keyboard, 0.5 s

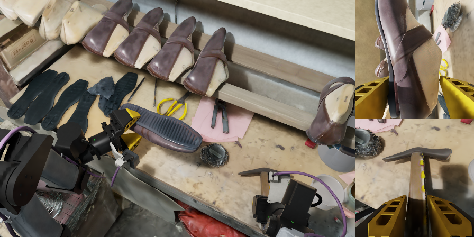R 251 774 295, 6 79 61, 99 2 -12, 34. L -107 653 464, 84 2 54, -2 100 1, 85. Camera 814, 0 80 60, 100 -1 0

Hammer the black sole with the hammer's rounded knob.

R> a48 r87 s4 k2 q3 j17 x34 L> x41
